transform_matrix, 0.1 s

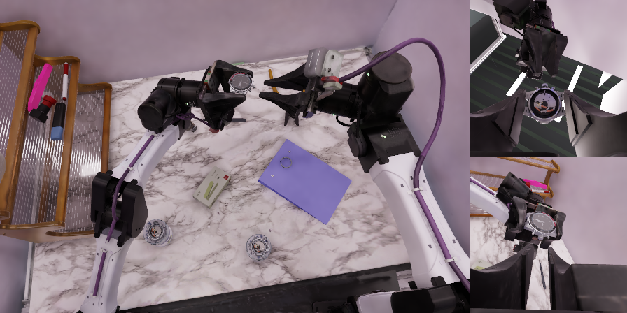R 417 -98 396, 32 95 0, 89 -30 33, 18. L 433 -53 379, -30 -93 20, 95 -32 -4, 50. Camera 74 -24 891, 39 -1 -92, -6 -100 -1
right matrix: -0.317 0.892 0.322 0.417 0.107 -0.304 0.947 -0.098 0.942 0.334 0.001 0.396; gripper: 0.018
left matrix: -0.104 0.947 -0.305 0.433 -0.171 -0.319 -0.932 -0.053 -0.980 -0.045 0.195 0.379; gripper: 0.050

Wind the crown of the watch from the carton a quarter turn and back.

right matrix: -0.311 0.894 0.322 0.419 0.113 -0.302 0.947 -0.086 0.943 0.331 -0.007 0.398
left gripper: 0.008
